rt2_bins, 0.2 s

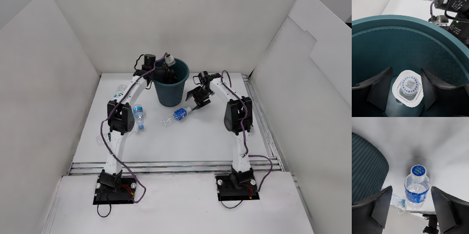R 454 -103 77, 14 29 -95, -80 -53 -28, 67. L 557 -14 203, 26 -93 -28, -96 -27 0, 52. Camera -109 10 854, 52 -2 -86, -2 -100 1

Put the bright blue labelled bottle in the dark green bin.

0 127 128 120 127 130 129 85 128 128 128 128 128 128 113
